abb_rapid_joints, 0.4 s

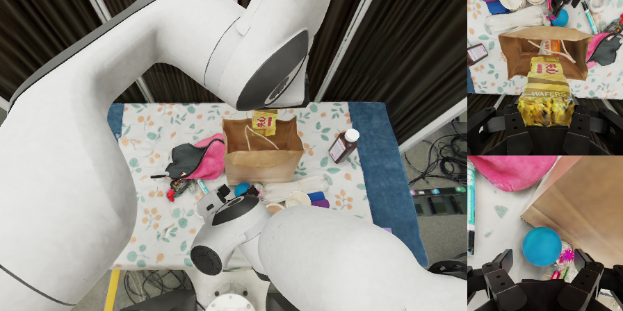R joints 9 10 26 -149 -96 147 41, 399 -28 74, 58 -19 -79, 44 -74 50, 77. L joints -30 5 -5 -98 8 112 95, 538 -81 403, 19 1 -98, -7 100 0, 50. Camera 206 -37 874, 38 4 -92, 4 -100 -3
T_ROB_R: MoveAbsJ [9.2,9.9,25.8,-149.3,-96.4,146.9,41.4], vmax, fine, tool0;
T_ROB_R: g_MoveTo 76.8;
T_ROB_L: MoveAbsJ [-29.5,5.4,-4.7,-98.1,7.9,112.3,94.6], vmax, fine, tool0;
T_ROB_L: g_MoveTo 49.7;

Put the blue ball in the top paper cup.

T_ROB_R: MoveAbsJ [9.0,14.2,24.7,-146.8,-101.0,145.7,44.2], vmax, fine, tool0;
T_ROB_R: g_MoveTo 77.0;
T_ROB_L: MoveAbsJ [-29.3,6.6,-4.6,-105.4,8.8,120.9,93.3], vmax, fine, tool0;
T_ROB_L: g_MoveTo 49.9;
